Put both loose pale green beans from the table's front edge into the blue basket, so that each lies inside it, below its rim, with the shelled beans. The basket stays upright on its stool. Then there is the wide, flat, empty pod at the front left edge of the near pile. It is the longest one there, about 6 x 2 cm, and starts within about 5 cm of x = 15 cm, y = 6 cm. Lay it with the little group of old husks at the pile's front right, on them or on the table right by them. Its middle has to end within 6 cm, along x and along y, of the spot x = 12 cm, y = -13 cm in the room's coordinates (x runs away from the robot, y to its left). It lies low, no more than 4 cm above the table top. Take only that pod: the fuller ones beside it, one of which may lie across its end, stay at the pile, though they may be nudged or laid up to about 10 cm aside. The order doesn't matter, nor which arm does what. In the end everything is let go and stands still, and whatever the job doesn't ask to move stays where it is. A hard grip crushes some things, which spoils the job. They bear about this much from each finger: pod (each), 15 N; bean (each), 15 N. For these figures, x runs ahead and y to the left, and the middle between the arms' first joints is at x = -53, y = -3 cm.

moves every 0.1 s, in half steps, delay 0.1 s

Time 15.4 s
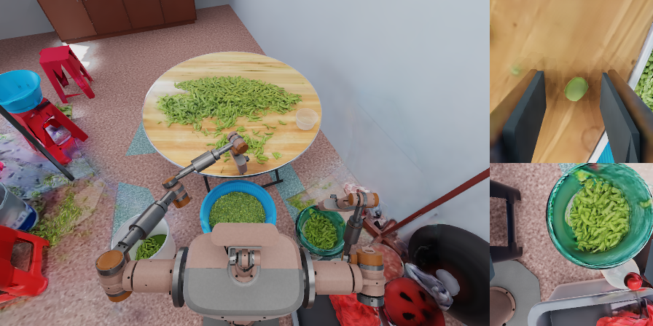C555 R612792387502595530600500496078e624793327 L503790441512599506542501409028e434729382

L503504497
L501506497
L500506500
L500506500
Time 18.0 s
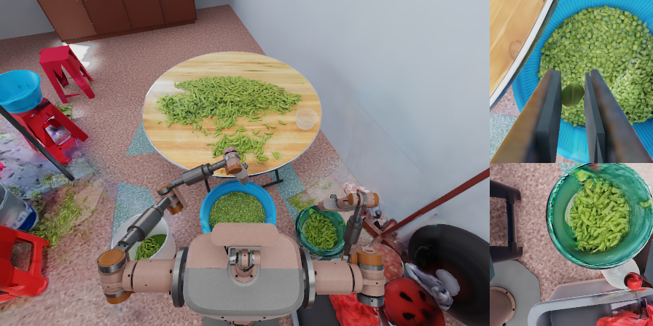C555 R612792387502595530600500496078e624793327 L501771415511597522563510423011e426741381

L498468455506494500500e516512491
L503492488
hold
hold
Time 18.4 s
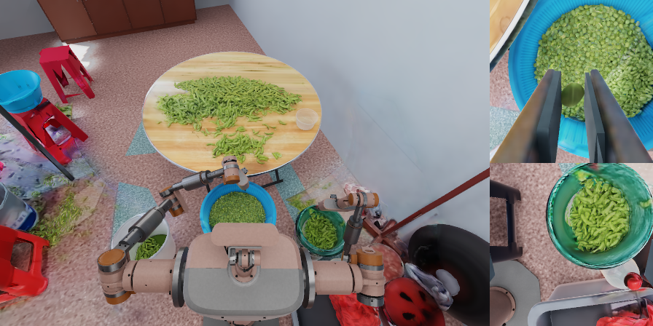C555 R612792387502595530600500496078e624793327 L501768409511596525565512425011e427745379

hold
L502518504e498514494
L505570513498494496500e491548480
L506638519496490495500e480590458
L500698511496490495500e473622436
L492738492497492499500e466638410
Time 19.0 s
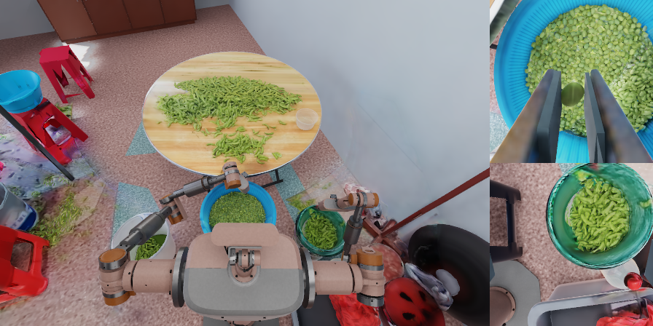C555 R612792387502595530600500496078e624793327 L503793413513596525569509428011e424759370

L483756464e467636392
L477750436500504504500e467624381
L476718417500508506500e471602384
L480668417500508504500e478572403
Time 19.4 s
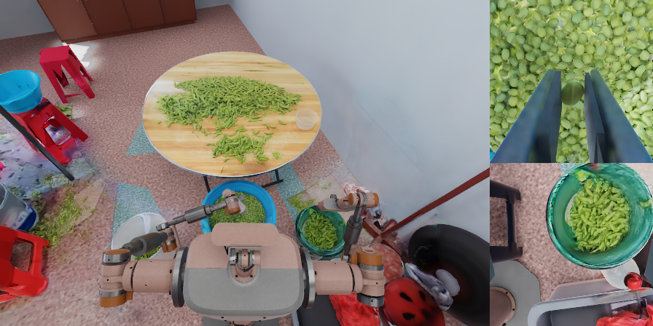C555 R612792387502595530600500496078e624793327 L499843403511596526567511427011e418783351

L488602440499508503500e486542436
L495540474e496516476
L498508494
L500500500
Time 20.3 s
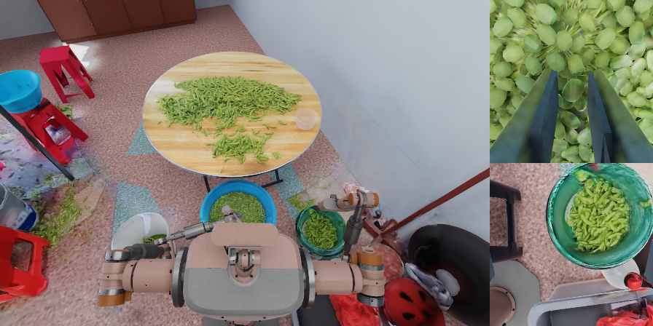C555 R612792387502595530600500496078e624793327 L497856395511596525564512424017e415790341

hold
hold
hold
L500454500500504500500
L501410502499510498500
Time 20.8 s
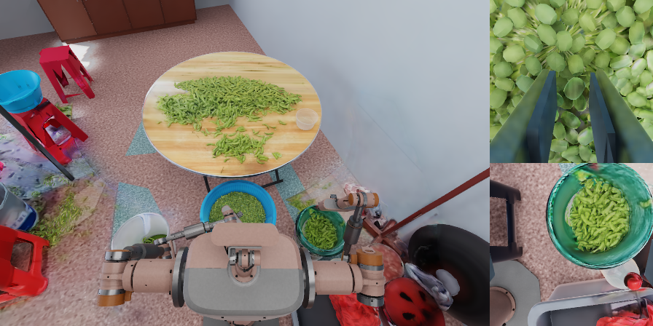C555 R612792387502595530600500496078e624793327 L497853394511597524563512424017e416790341

L503392503500512494500e512500497
L501392502500510494500e520504491
L504394500500508494500
L504394500500512494500
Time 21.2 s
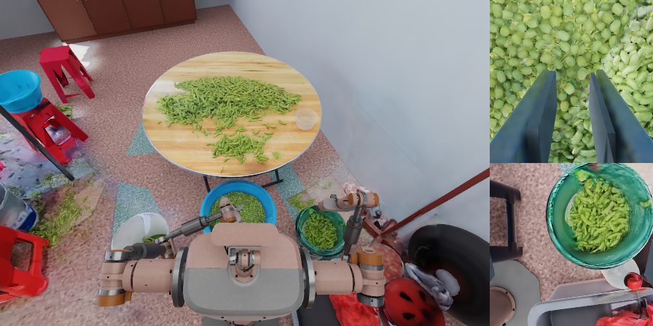C555 R612792387502595530600500496078e624793327 L498831395516596522557509418017e417788344

L498392512500512494500
L496394521500512496500e515470539
L490402539500512496500e508462549
L484408550500512494500
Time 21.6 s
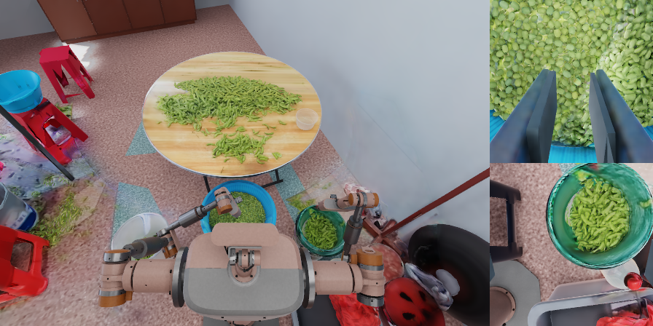C555 R612792387502595530600500496078e624793327 L497809398522596519548506413017e419782352

L474418567500512494500
L471428580500510496500
L468436583500508496500e459430567
L468438583500510496500e451424569
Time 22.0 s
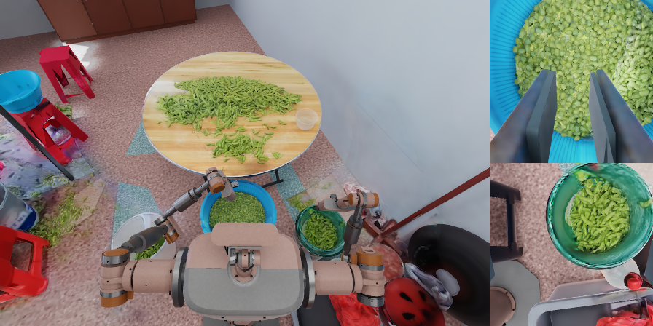C555 R612792387502595530600500496078e624793327 L492794413528595516540504409017e416771364

L463438587500510496500
L465438586500508496500
L467440586500508496500
L467440586498510496500e474416546
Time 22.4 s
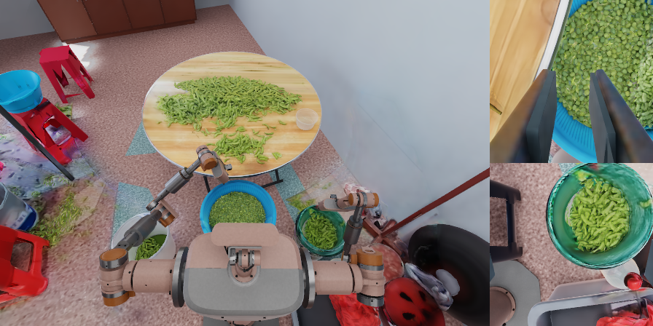C555 R612792387502595530600500496078e624793327 L485781431532594514532503405017e409755375

L466438584498510496500e476408545
L464438585498508496500
L466438584498508494500
L469438585498508494500
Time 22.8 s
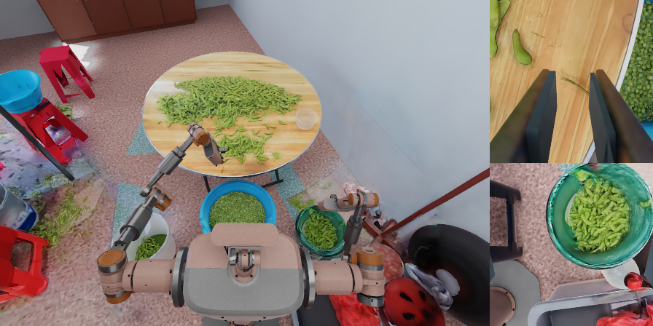C555 R612792387502595530600500496078e624793327 L477769448536593510523501403017e408737383

L470438582500508496500
L470438582498508496500
L481462547
L495486513
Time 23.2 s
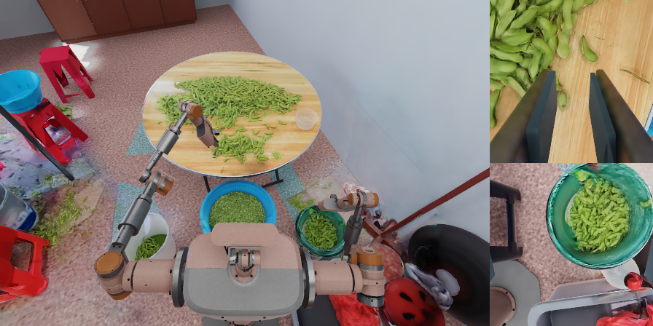C555 R612792387502595530600500496078e624793327 L472757463539592508518501402017e411720387

hold
hold
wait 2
L518562506e507536495
L551678507499496498500e523596484
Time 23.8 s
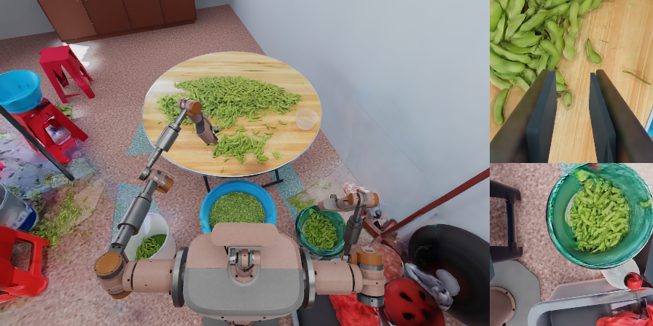C555 R612792387502595530600500496078e624793327 L474761464539592508518501402017e414721386

L557706496497494499500e527610478
L529614488e513562486
L507526495
hold
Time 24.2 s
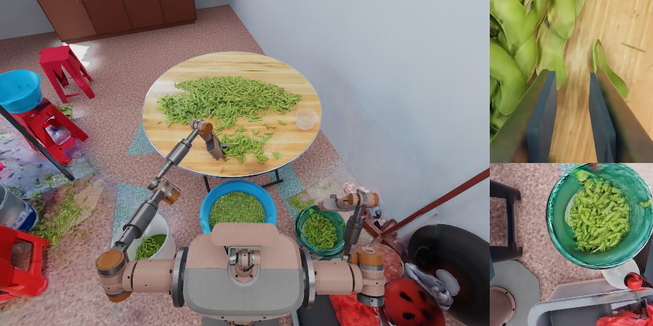C555 R612792387502595530600500496078e624793327 L481788463539592507520499402017e417733384

hold
hold
hold
L501502502500500500493
L501504502502500499493
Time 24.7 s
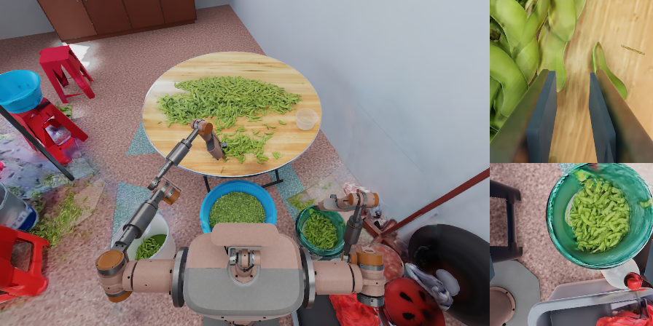C555 R612792387502595530600500496078e624793327 L481788463539592507520499402012e417733384

L499504503
L500500504
L499504503
L502504504
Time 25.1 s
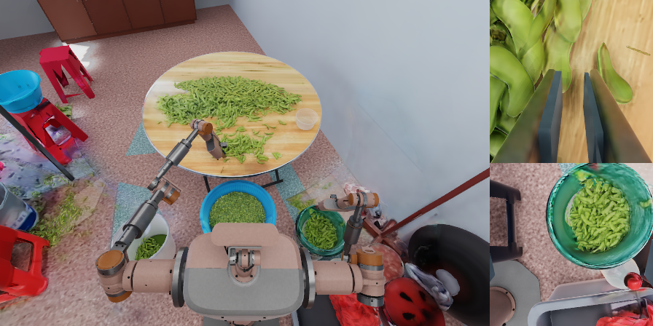C555 R612792387502595530600500496078e624793327 L480788464540591508520500402011e417733384

L500504504
L501506502
L501504502
Le493488505
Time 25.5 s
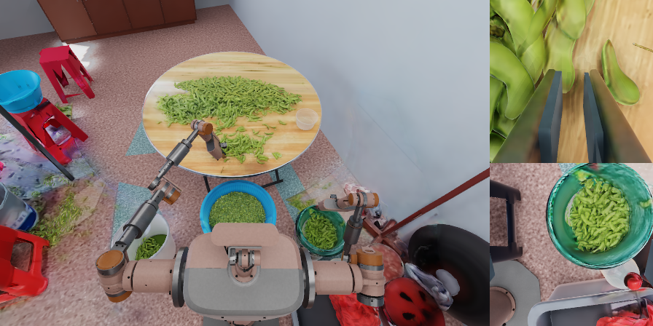C555 R612792387502595530600500496078e624793327 L481790464540591508520500402011e417732384

L501502502e493488503
L497504503
L499506503
L501506502
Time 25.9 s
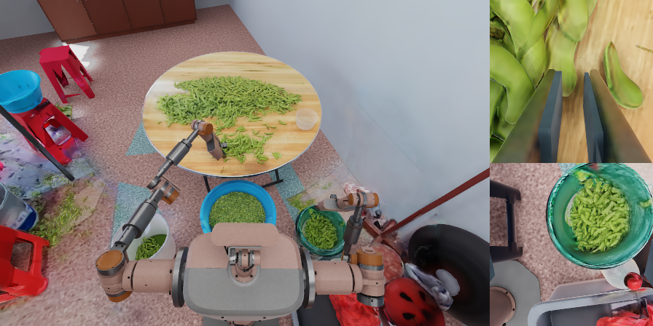C555 R612792387502595530600500496078e624793327 L481790465540591508521500402011e417731385

hold
L500500500
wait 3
L504500494
L509500490
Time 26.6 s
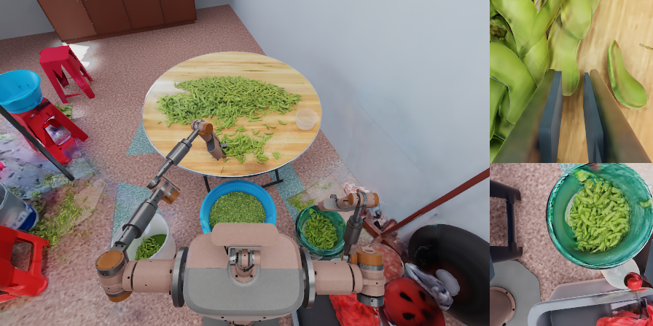C555 R612792387502595530600500496078e624793327 L481790465540591509521500402011e417732385

L509500490
L507502491
L507502491
L505500491
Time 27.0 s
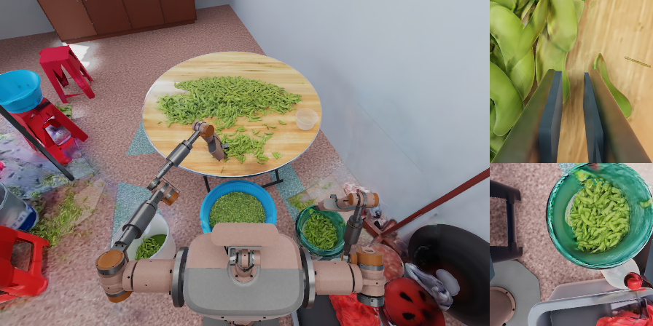C555 R612792387502595530600500496078e624793327 L483790463540591509521501402011e416733384

L505500491
L505502491
L504502494
L504500494e490496502
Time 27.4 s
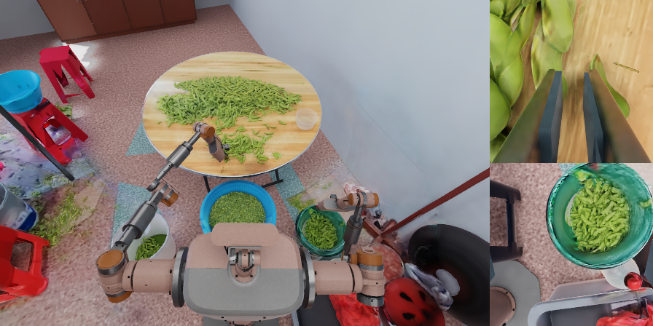C555 R612792387502595530600500496078e624793327 L484790462540591509521501402010e415735384

L503500492e490496502
L501502493
L502502495
L502502495
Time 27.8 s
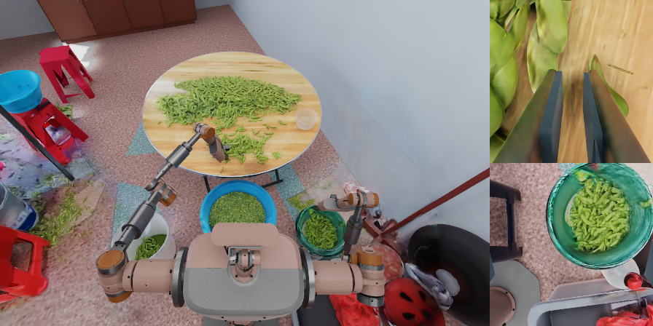C555 R612792387502595530600500496078e624793327 L484790461540591509521501402010e414735384

L504502494
L502502495
L498498494
L496492495
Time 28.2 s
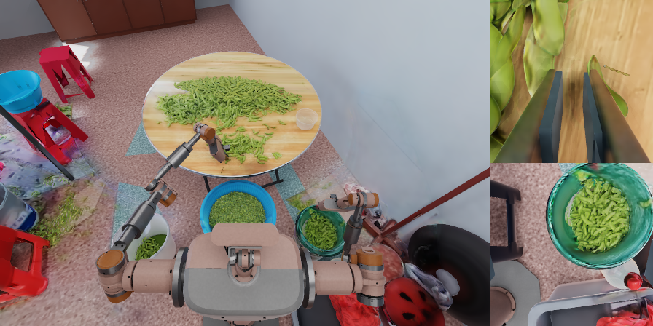C555 R612792387502595530600500496078e624793327 L485790460540591509521501402010e414735384

L497494497
hold
hold
hold
L498500501500500500509
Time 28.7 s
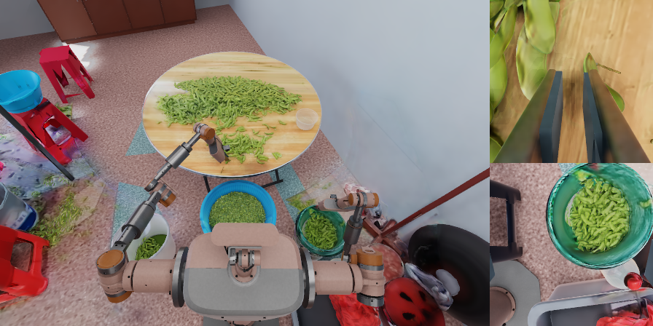C555 R612792387502595530600500496078e624793327 L484789460540591509520500402010e413735384

L496500502500500500509
L496500500
L494498500
L494498502
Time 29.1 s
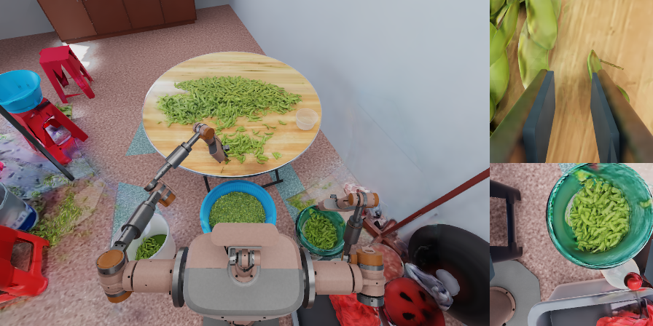C555 R612792387502595530600500496078e624793327 L484789460540591509521500402018e413735384

hold
L498500501
L497500503
L497500503
L497500503
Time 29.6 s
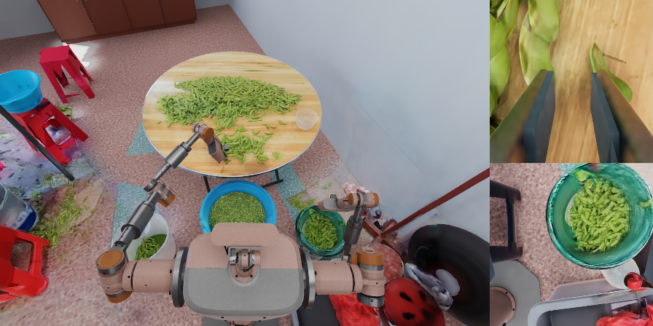C555 R612792387502595530600500496078e624793327 L483789460539591508520500402018e413735384

L497500503
L498500505
L498500505
L500500506
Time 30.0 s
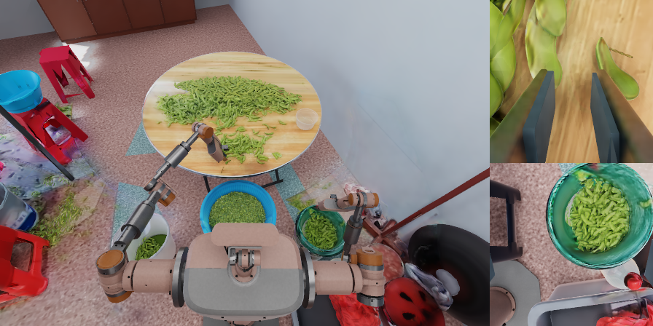C555 R612792387502595530600500496078e624793327 L482790461539592508520500402018e413734384

L500500506
L500500504
hold
L500500504e502486504
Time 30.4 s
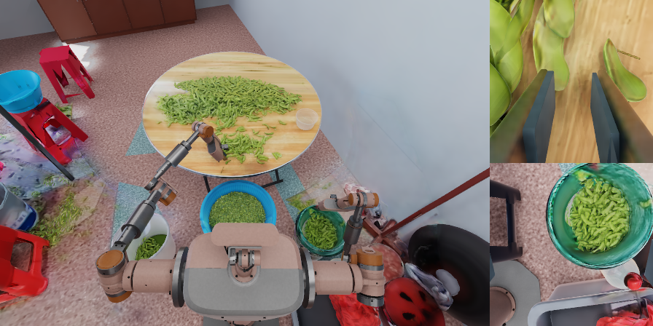C555 R612792387502595530600500496078e624793327 L482790462539592508521500402018e414733384

L500500504e504484505
L500500504
L498502505
L500502506
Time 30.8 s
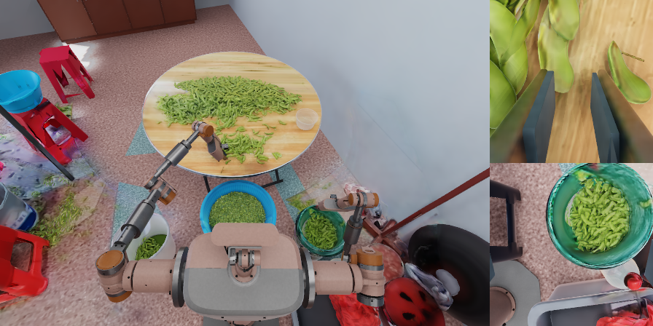C555 R612792387502595530600500496078e624793327 L482790463539592508521500402018e414732385

hold
L499500503
L499502503
L501504502
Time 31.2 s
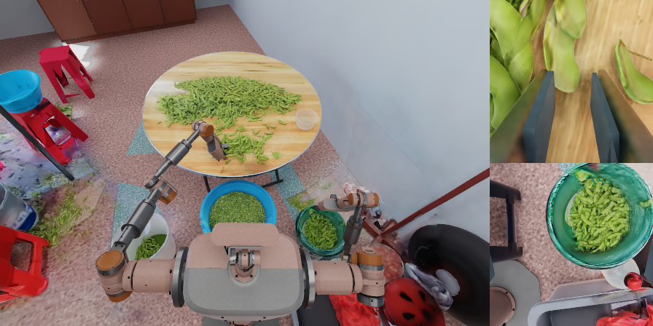C555 R612792387502595530600500496078e624793327 L482790463539592508521500402018e415731385

L501504502
L499504503
L500500500
L500500500
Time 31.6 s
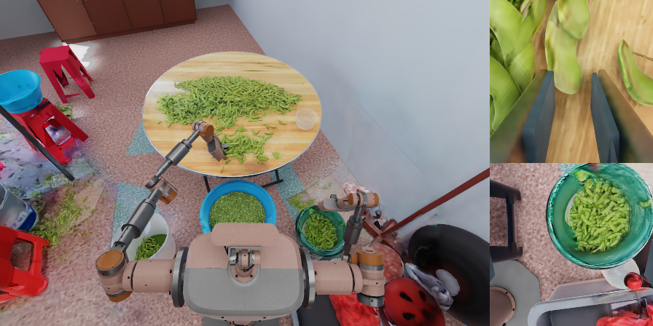C555 R612792387502595530600500496078e624793327 L482790464540591508520500402018e415731385

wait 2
L501500497
L504500494
L504500494
L502502495
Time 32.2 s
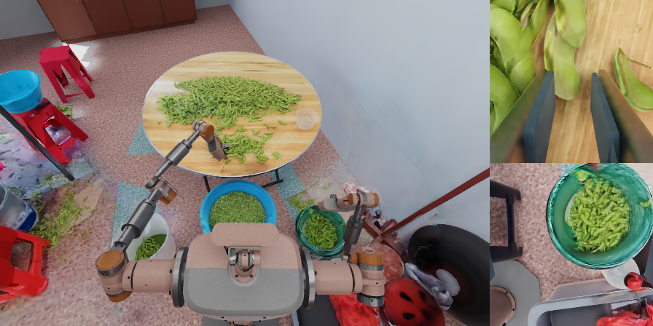C555 R612792387502595530600500496078e624793327 L483790463540591509520500402018e414731385

L502500495
L502500495
L502500495
L502502495
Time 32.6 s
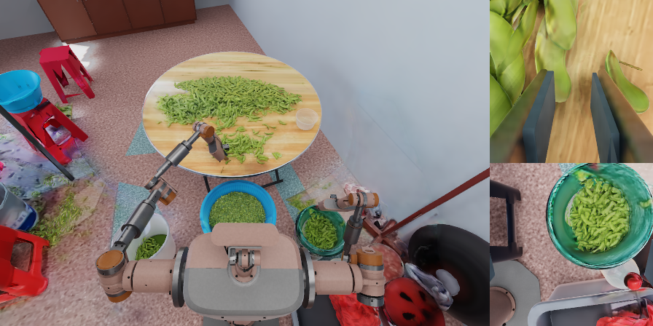C555 R612792387502595530600500496078e624793327 L484790462540591509520500402018e414733385

L502502495
L502500495
hold
L498496501
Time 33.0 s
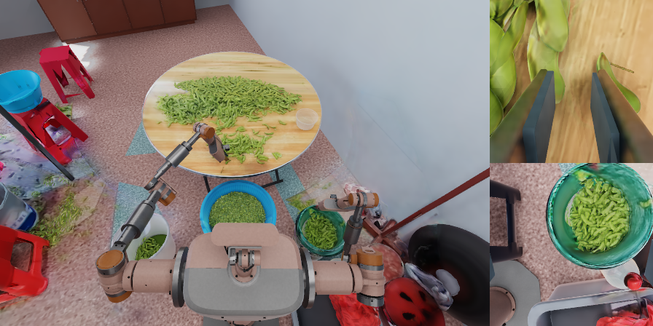C555 R612792387502595530600500496078e624793327 L484790461540591509520500402018e413733384

L496492500
L496494502
L498498501
hold
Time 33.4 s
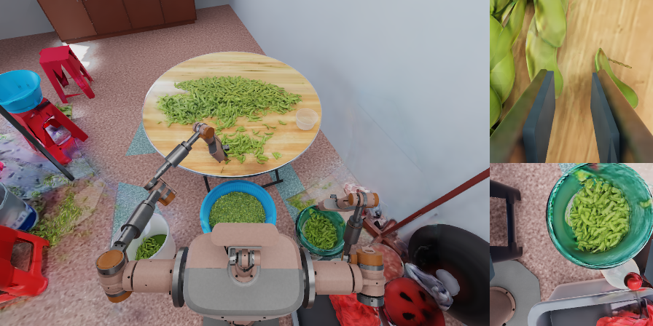C555 R612792387502595530600500496078e624793327 L483790461540591508520500402018e413733384

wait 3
L499500503500500500506
L500500504500500500506
L500500504
L500500504500498500500
L500500504
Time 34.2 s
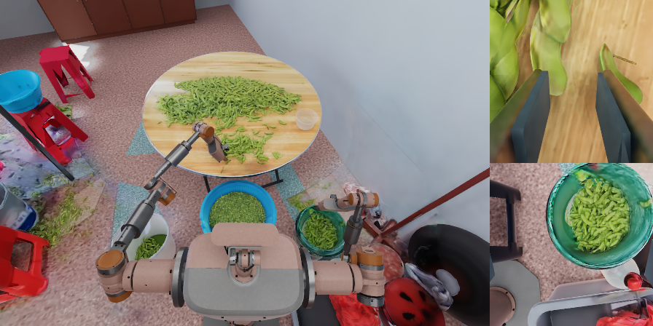C555 R612792387502595530600500496078e624793327 L483790461539592508521500402024e413733385

L500500504
L500498504
L500498504501498502500
L502500506
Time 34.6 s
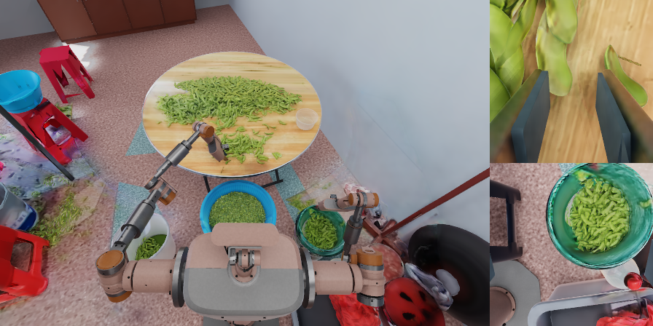C555 R612792387502595530600500496078e624793327 L483789462539592509522500402024e414732385

L502500506
L500500506498498501500
L502500506
L503500503
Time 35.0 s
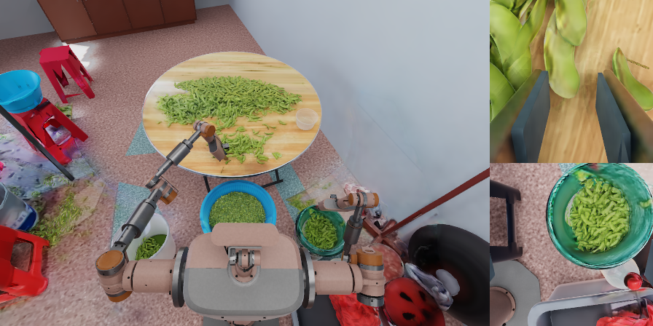C555 R612792387502595530600500496078e624793327 L483790463538592509523499403024e416731385

L505500502
L505500502
L505500502500498500500
L503500503
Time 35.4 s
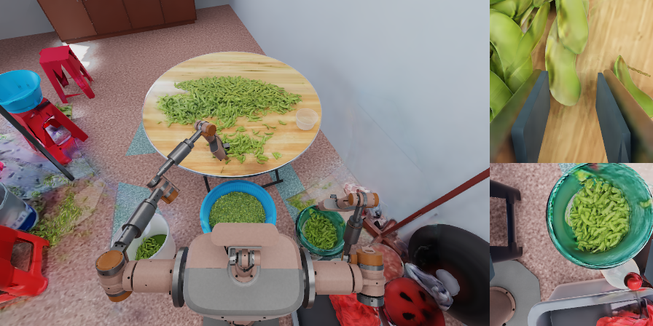C555 R612792387502595530600500496078e624793327 L484790464538592509524499403024e417730385

L503500503
L505500502
L505500502501498502500
L505500502
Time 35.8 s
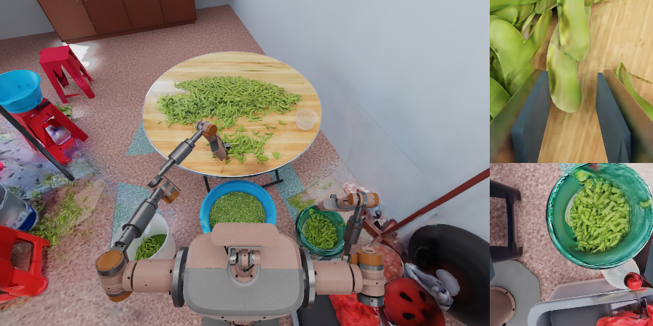C555 R612792387502595530600500496078e624793327 L485790464538592509525499403024e418729385

L503500503
L503500501
L503502501
L503504503
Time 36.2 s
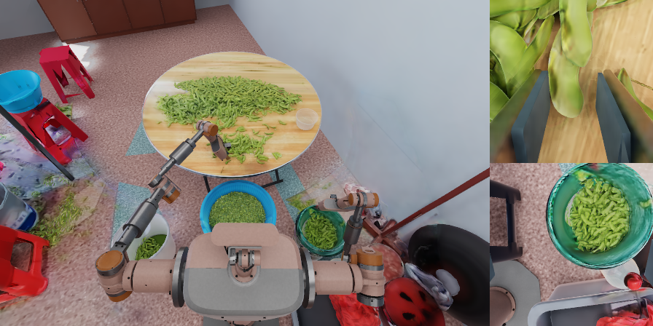C555 R612792387502595530600500496078e624793327 L486790464538592509525500403024e419729385

L503504503
L503502501500498500500
L500502500
L501504502
